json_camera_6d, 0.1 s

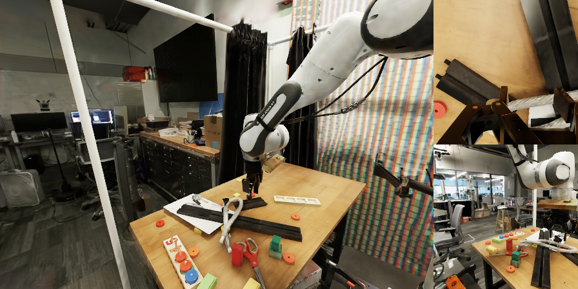R 156 216 758, 5 97 25, -63 22 -74, 53. Camera 511, -3 -97 -24
{"arm": {"position": [0.156, 0.216, 0.758], "rotation": [0.772, 0.124, -0.624, -0.634, 0.221, -0.741], "gripper": 0.053}}

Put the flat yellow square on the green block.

{"arm": {"position": [0.143, 0.218, 0.802], "rotation": [0.766, 0.127, -0.630, -0.642, 0.195, -0.741], "gripper": 0.053}}
